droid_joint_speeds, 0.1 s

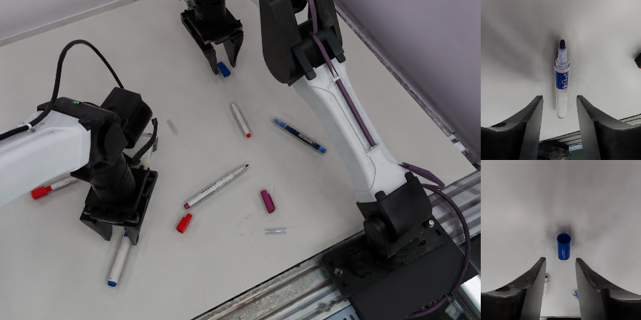R joints 7 153 144 -82 0 4, 467 -245 34, 0 -1 -100, 5 -100 0, 34. L joints -48 115 79 -55 0 -11, 214 56 36, -1 1 -100, -61 -79 0, 38. Camera -110 6 718, 45 -23 -86, -46 -89 0

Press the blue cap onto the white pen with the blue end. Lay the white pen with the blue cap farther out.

[0.00, 0.02, -0.06, 0.05, 0.03, 0.06, 0.61, -0.01, 0.03, -0.05, 0.10, 0.00, -0.01, 0.56]
